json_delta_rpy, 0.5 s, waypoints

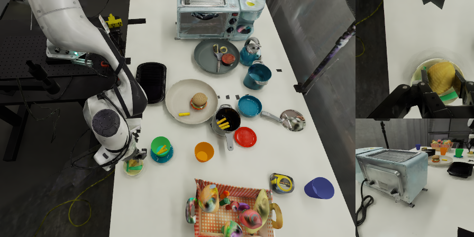R 302 -634 54, 0 0 -100, 100 -1 0, 38. Camera 460 -863 844, 4 45 -89, 100 -8 1

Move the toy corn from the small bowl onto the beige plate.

{"arm": {"position": {"x": -0.9, "y": 1.8, "z": 72.1}, "rotation": {"roll": -0.1, "pitch": 0.1, "yaw": 0.1}, "grip": 0.00}}
